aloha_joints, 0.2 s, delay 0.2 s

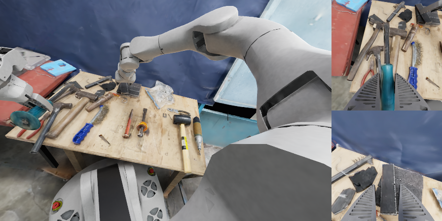R joints 28 -25 -130 -75 147 -7 -40, 599 -160 64, 58 -7 -81, -12 -99 0, 62. L joints -53 61 135 -113 -127 43 24, 378 188 132, 31 -22 -92, -41 -91 8, 39. Base. Head -27 47. Camera -114 -3 577, 59 -44 -68, -40 -89 23
[-0.922, 1.062, 2.362, -1.973, -2.218, 0.743, 0.415, 0.33, 0.491, -0.435, -2.270, -1.315, 2.562, -0.130, -0.691, 0.52, 0.000, 0.000, 0.000, -0.478, 0.824]

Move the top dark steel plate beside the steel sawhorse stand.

[-0.922, 1.062, 2.362, -1.973, -2.218, 0.743, 0.415, 0.00, 0.478, -0.429, -2.273, -1.293, 2.557, -0.131, -0.678, 0.53, 0.000, 0.000, 0.000, -0.479, 0.823]
